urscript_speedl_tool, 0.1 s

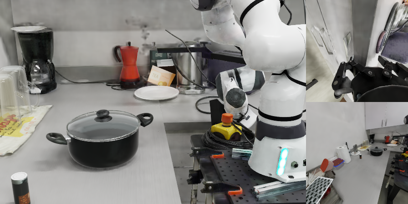R 366 598 1492, 19 59 78, -4 -79 61, 88. Camera 577, 0 32 95, 100 0 0

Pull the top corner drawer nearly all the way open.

speedl(in_tool([-0.002, -0.005, 0.013, 0.00, 0.00, 0.00]), a=5)
rq_move(0)
